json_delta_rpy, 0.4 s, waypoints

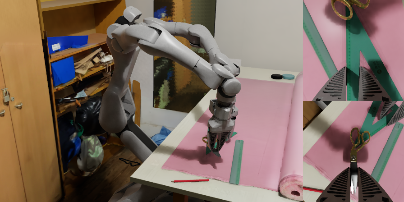R 329 -349 93, -11 23 -97, 90 44 1, 20. L 361 -100 39, 0 0 -100, -89 45 0, 36. Base. Camera 392 -1767 820, -22 91 -34, 97 24 0

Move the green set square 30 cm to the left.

{"right": {"position": {"x": 0.6, "y": -0.1, "z": 0.5}, "rotation": {"roll": -0.2, "pitch": 0.5, "yaw": -0.1}, "grip": 0.00}, "left": {"position": {"x": 0.0, "y": 0.5, "z": 1.4}, "rotation": {"roll": -0.3, "pitch": 0.1, "yaw": 0.4}, "grip": 0.00}, "base": {"forward": -0.1, "left": -0.1, "turn_left": 0.0}}
